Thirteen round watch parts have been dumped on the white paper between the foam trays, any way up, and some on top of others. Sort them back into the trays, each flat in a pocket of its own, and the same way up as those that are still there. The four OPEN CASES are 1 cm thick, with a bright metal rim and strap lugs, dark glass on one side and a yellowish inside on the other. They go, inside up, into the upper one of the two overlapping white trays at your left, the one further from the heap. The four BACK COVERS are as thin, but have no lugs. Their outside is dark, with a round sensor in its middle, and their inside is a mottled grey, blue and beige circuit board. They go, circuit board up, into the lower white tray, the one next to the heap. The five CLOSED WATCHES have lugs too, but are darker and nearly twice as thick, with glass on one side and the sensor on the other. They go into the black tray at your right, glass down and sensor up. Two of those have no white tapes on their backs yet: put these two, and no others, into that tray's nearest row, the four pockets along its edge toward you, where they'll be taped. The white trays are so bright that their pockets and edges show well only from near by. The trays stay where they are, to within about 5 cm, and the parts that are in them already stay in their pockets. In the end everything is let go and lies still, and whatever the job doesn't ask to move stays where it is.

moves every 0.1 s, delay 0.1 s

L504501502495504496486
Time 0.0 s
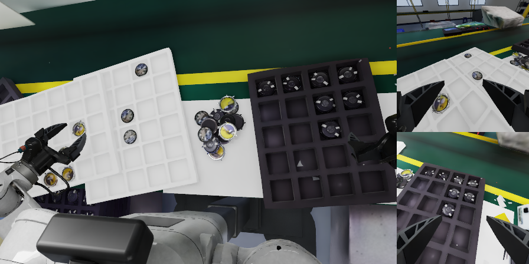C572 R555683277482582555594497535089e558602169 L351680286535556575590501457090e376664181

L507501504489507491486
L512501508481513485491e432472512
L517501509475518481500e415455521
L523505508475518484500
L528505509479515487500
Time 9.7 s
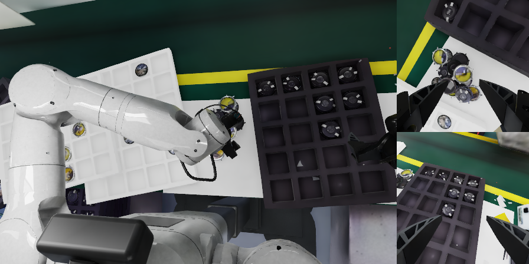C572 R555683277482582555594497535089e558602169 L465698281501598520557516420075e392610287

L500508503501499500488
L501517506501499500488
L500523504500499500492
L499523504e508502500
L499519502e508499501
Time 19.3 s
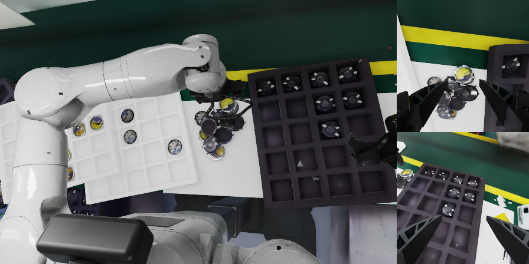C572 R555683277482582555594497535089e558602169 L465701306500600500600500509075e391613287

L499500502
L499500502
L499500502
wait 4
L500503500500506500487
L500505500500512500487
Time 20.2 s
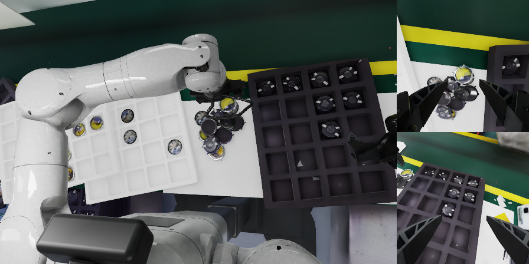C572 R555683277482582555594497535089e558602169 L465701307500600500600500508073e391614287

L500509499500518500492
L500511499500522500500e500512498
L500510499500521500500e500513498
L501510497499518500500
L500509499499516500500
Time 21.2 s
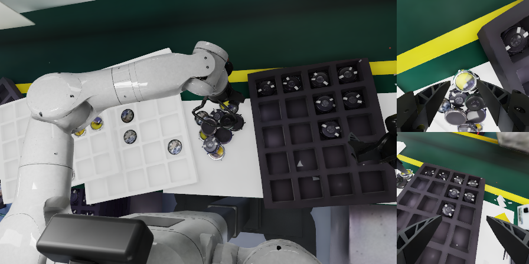C572 R555683277482582555594497535089e558602169 L464710308500600501591500459064e392619286

L501509497
L501506497
L501503498
L501502499
L501501499500500500472
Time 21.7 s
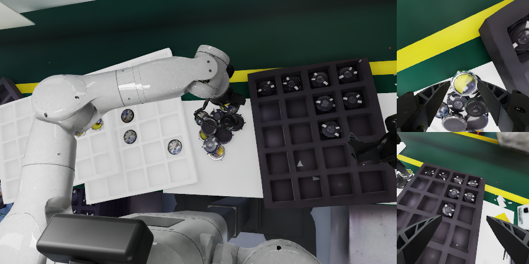C572 R555683277482582555594497535089e558602169 L464713307500600500591500459064e393621286

L500501498500501500472
L500501498500501500484
L501501498500500500484
L500501499500500500484
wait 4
L500488499499497500490
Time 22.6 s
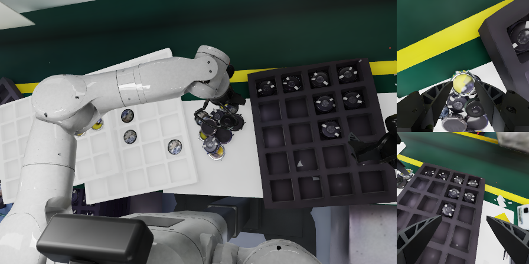C572 R555683277482582555594497535089e558602169 L464713307500600501591500459052e392621285

L499476499499494500490
L474474505502486500490
L449480508502480500490
L432487507501478501490
L432489507501478501490
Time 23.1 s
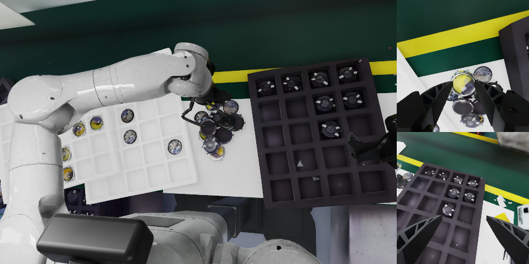C572 R555683277482582555594497535089e558602169 L451706306500600500598500480052e380617284

L432490506501478500490
L432490506501477500490e446498469
L432490506501477501490e450499466
L433492504501478500490
L432492503501478500490
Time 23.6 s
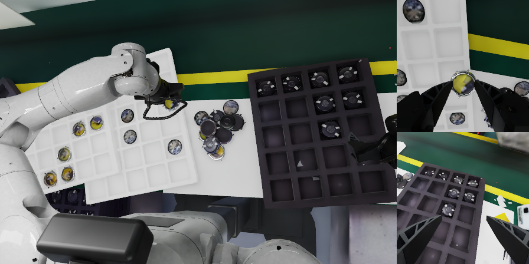C572 R555683277482582555594497535089e558602169 L418702309498600500598502518052e354615271

L432491504501477500490
L432490506501477500490
L432490506502477501490
L431490506502477501490e478499463
L432490506501477500490e482500465
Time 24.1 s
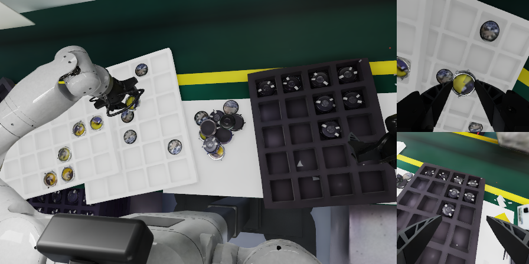C572 R555683277482582555594497535089e558602169 L385699310498600500584502554052e337611253

L431494503500477500490
L431496502501478501490
L441498503501481501490
L450501503501483501490
L467502503501489500490
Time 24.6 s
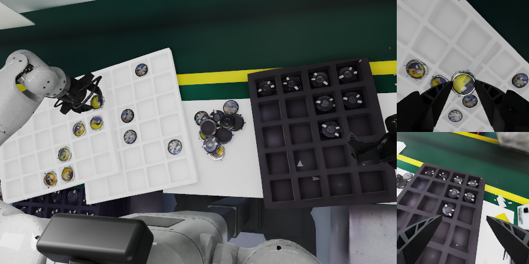C572 R555683277482582555594497535089e558602169 L353698312497600500559502580052e331610240

L478502502500493500490
L491500502500497500490
L497499502
L500498502
L500498502
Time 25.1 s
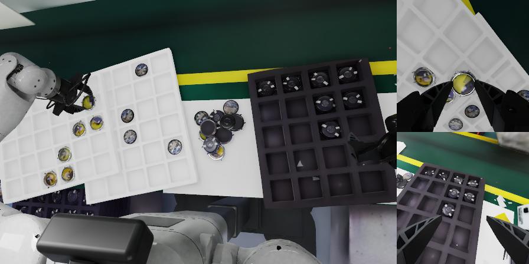C572 R555683277482582555594497535089e558602169 L346699312497600500552502585052e330610239

L500498502
L500498502
L500499502
L500499502
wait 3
L499507501501499500490
L498515501
L498519498
L499518497
L500513498
L500509498
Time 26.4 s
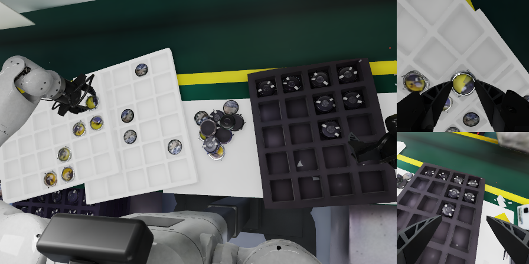C572 R555683277482582555594497535089e558602169 L346705313497600501551500586052e331611240

L500505498500500500514
L500503498500500500506
L499502498
L499502498
L499502498
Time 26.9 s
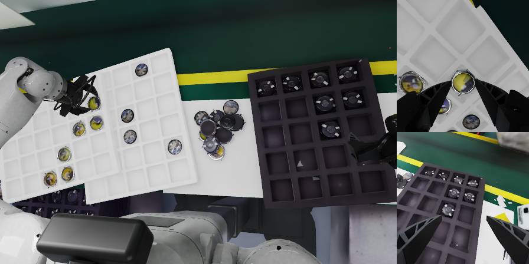C572 R555683277482582555594497535089e558602169 L346706313497600501551500586059e331612241

L500501498
hold
hold
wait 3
R488502499498502499487 L500488500
R475504499496503498487 L500476500
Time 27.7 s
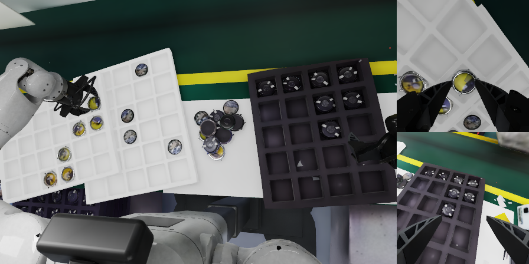C572 R555683277483582554594497534087e559603169 L346706312497600501551501586059e331611240

R451507499494504498492 L513466503504511494518
R437510499492505497500 L526464502506523488518
R431511513490505497500 L545476498507528485511
R435511527490505496500 L561488497508531484500
R432511525490505495500e531502619 L569495493508533484500
